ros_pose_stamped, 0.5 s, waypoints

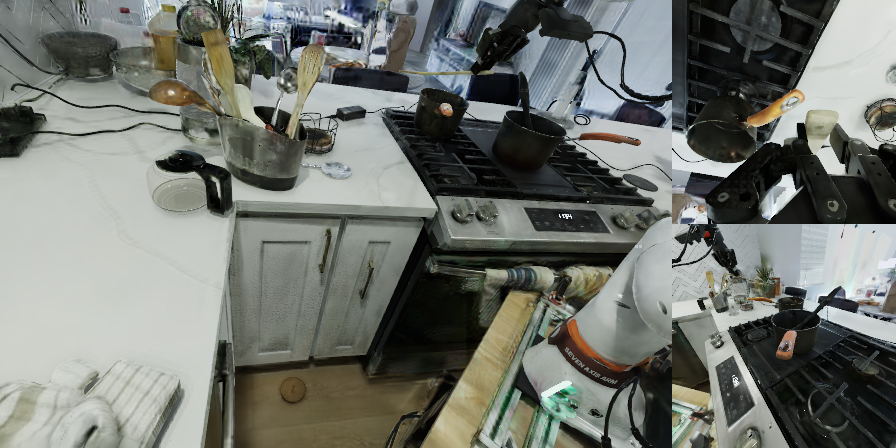R 480 -251 303, 38 -13 -91, 34 94 1, 25. Camera 214 620 451, 43 -65 -63, -74 -65 16
pose: {position: {x: 0.4805, y: -0.2509, z: 0.3032}, orientation: {x: 0.168, y: 0.964, z: -0.032, w: 0.205}}
gripper: {position: 0.0250}

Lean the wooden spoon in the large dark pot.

pose: {position: {x: 0.2997, y: -0.3652, z: 0.3363}, orientation: {x: 0.295, y: 0.945, z: -0.048, w: 0.131}}
gripper: {position: 0.0001}
